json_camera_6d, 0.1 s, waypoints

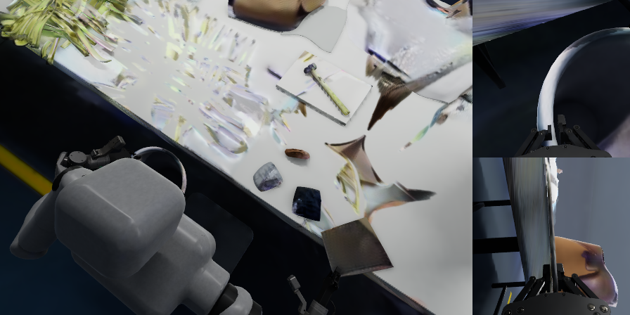R 375 413 931, 56 -79 25, 0 -30 -95, 8. L -450 -8 1159, 66 -11 74, 53 77 -35, 8. Camera 1014, 0 -30 -95
{"right": {"position": [0.375, 0.413, 0.931], "rotation": [-0.829, -0.534, 0.166, 0.003, -0.301, -0.954], "gripper": 0.008}, "left": {"position": [-0.450, -0.008, 1.159], "rotation": [0.537, -0.622, -0.570, 0.528, 0.775, -0.348], "gripper": 0.008}}

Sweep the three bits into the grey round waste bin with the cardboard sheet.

{"right": {"position": [0.377, 0.414, 0.930], "rotation": [-0.825, -0.540, 0.169, 0.003, -0.302, -0.953], "gripper": 0.000}, "left": {"position": [-0.429, -0.009, 1.174], "rotation": [0.532, -0.621, -0.575, 0.535, 0.773, -0.341], "gripper": 0.000}}
